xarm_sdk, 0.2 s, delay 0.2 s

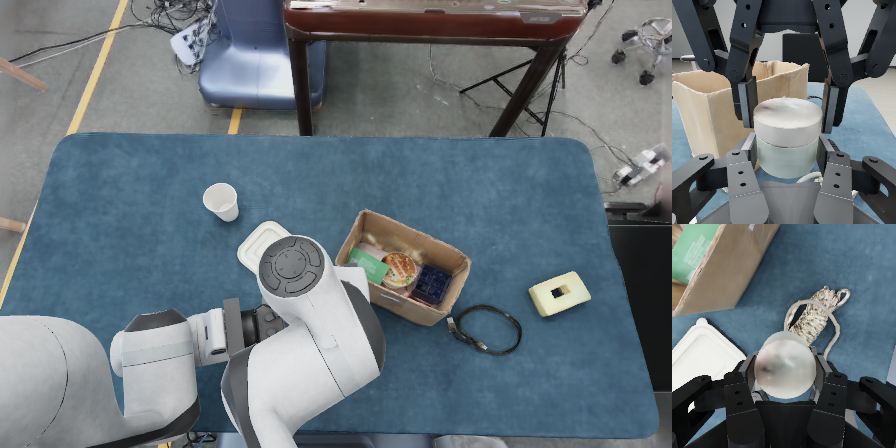R 366 -13 165, 1 -4 -100, -99 -12 -1, 50. L 365 -6 130, 23 -95 -20, -97 -23 -1, 48. Camera 252 -42 870, 39 -1 -92, 2 -100 1
right.set_servo_cartesian([366.3, -13.0, 165.4, -179.7, -2.4, -82.9])
right.set_gripper_position(504)
left.set_servo_cartesian([365.0, -6.0, 130.1, -177.3, -78.5, -79.4])
left.set_gripper_position(482)

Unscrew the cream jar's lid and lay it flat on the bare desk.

right.set_servo_cartesian([366.4, -13.1, 168.3, -179.9, -2.4, -73.1])
right.set_gripper_position(105)
left.set_servo_cartesian([364.0, -5.8, 131.5, -177.3, -78.5, -79.4])
left.set_gripper_position(80)
